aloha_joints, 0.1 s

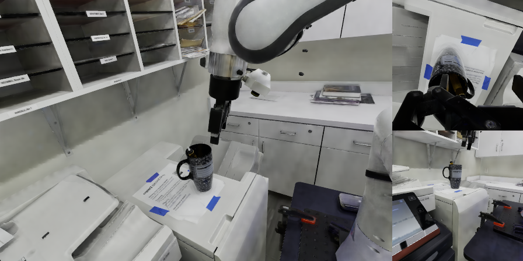R joints 0 -40 -7 -155 -1 126 -16, 380 -31 245, 17 5 -98, -17 99 2, 85. Camera 177 402 513, 48 -75 -46, -87 -47 -13
[0.006, -0.695, -0.115, -2.697, -0.014, 2.198, -0.277, 0.97]

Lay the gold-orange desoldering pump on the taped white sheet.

[0.020, -0.691, -0.128, -2.816, -0.046, 2.523, -0.348, 0.62]
